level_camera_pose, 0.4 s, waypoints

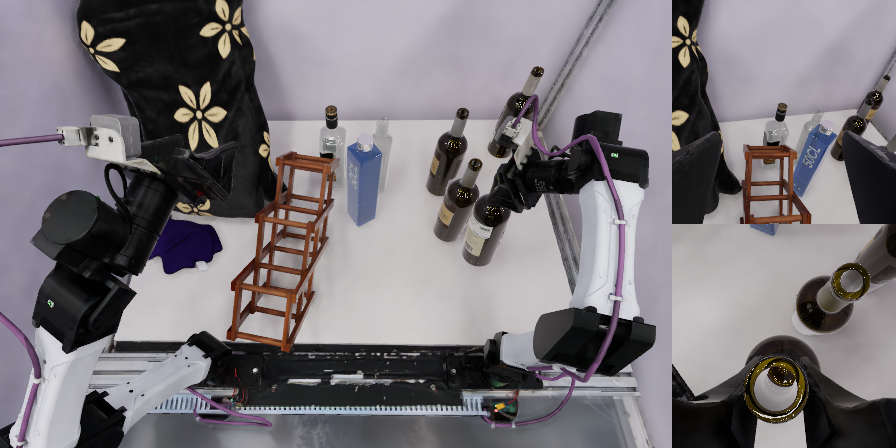R 290 667 445, -62 64 46, 60 0 80, 28. L -198 431 375, 31 -16 94, 92 -19 -33, 84. Camera 968, -2 87 49, 100 3 0
R572667361438564546560500580028 L451608344531484594592481467084

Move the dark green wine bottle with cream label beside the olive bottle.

R589664374437550559566493575000 L451608344531484594592481466084
